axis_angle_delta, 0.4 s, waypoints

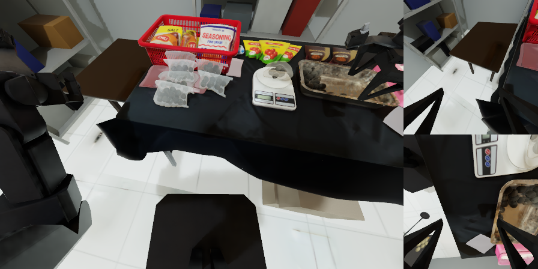R 504 -385 160, 1 0 -100, 95 -30 1, 99. L 497 421 147, 75 38 -54, 34 -92 -18, 99. Base. Camera 217 25 380, 51 0 -86, 1 -100 0

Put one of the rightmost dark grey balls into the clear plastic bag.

right position: 0.0 0.0 0.0
left position: 0.0 0.0 0.0
base: 2.0 0.0 0.3
